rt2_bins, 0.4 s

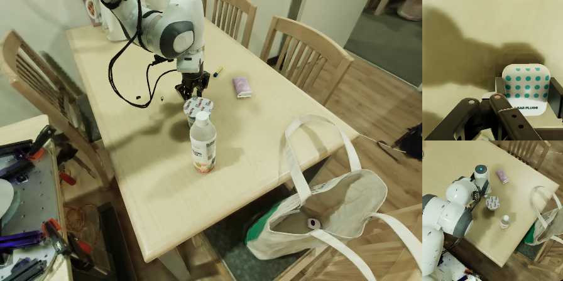R 617 153 17, 0 0 -100, 97 23 0, 44. Camera 358 -423 556, 31 54 -78, 87 -50 0

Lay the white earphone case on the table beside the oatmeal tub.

0 128 128 132 129 128 128 64
